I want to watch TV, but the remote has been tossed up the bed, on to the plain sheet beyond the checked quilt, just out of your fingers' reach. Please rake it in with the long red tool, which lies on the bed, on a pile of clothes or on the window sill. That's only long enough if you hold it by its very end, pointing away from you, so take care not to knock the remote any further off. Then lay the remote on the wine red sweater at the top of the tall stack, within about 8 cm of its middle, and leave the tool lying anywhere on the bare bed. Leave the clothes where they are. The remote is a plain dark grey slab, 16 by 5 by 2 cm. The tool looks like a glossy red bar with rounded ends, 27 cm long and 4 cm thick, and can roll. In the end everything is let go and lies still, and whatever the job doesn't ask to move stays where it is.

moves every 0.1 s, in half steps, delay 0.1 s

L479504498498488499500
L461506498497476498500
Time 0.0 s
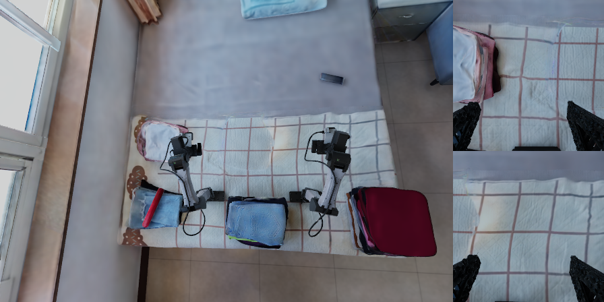C576 R584785318500587549600501499094 L408786321501587549600499499094

L426512496494454494500
L403518498491438492500
L389520494491428489500
L386516492491426492500
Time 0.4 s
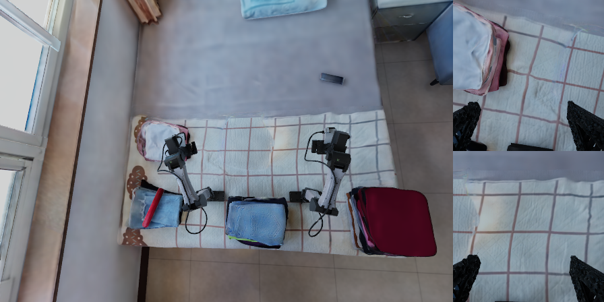C576 R584785318500587549600501499094 L398789320494589545598496520094

L386510484494424494500
L386506477496422495500
L386508465496422495494
L384510462496420495494
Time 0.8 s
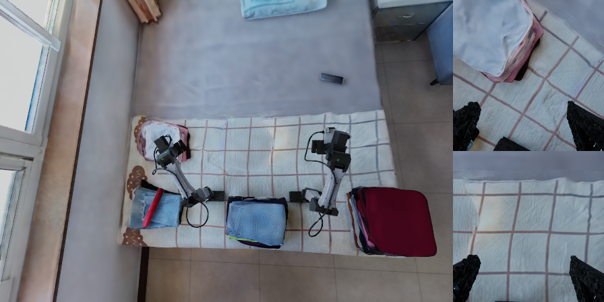C576 R584785318500587549600501499094 L380793318484592536583493555093

L388512452495420497493
L389514446495420497500
L392516438497422498500
L394516432497420498500
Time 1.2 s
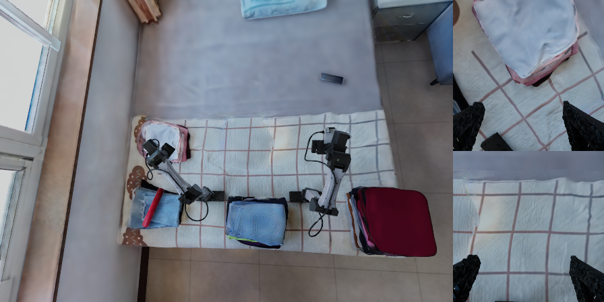C576 R584785318500587549600501499094 L363797310476594525555492583085

L397518424496420499500
L399518421496420502500
L403520412496420502500
L407520405496420502500
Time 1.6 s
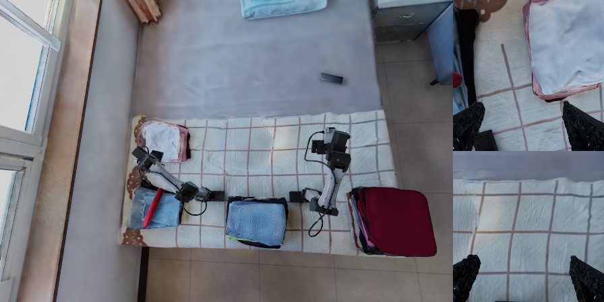C576 R584785318500587549600501499094 L347802299472595511518494598085

L411522398495420504500
L416522394495422504500
L424524387492422504500
L429526383492420504500
